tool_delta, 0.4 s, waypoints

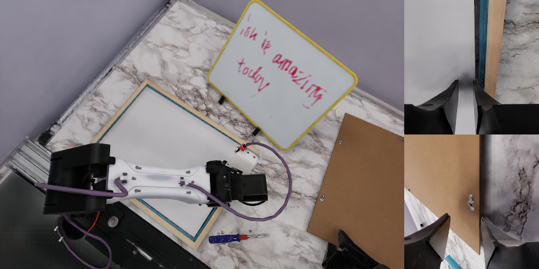R 379 743 -47, 51 71 48, -38 69 -61, 44. L 59 747 90, 18 94 28, 81 1 -58, 19. Camera 771, 1 95 32, 100 -1 0

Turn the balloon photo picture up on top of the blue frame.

R491500499500494500501 L499502502499500500501
